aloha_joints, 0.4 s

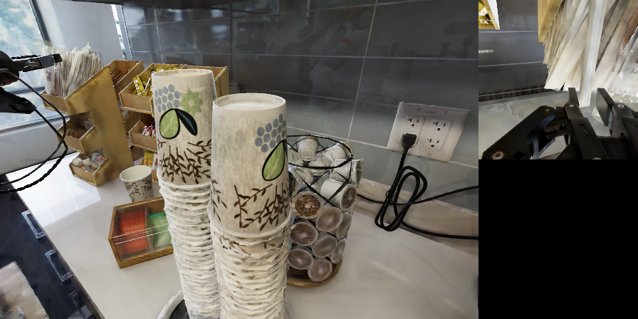R joints 49 -41 -6 -154 -137 139 135, 299 -426 419, 30 -95 8, 95 30 -1, 26. Camera -556 -168 456, 54 -71 -46, -80 -60 -2
[0.864, -0.716, -0.102, -2.696, -2.395, 2.427, 2.365, 0.29]

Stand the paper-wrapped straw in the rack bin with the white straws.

[0.851, -0.884, -0.039, -2.807, -2.278, 2.449, 2.277, 0.29]
